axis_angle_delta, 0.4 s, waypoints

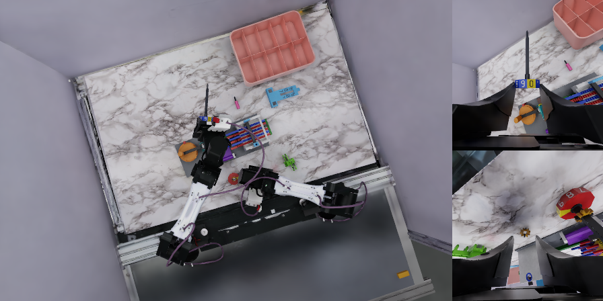R 182 -69 29, 8 12 -99, 46 88 14, 47. L 414 69 225, 91 -15 -39, -30 -88 -36, 49. Camera 228 49 1462, 5 -1 -100, -29 -96 0

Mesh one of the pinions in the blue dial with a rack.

right position: 0.0 0.2 -0.9; rotation: 0.50 0.28 -0.82 1.2; gripper: 4.6
left gripper: 0.8
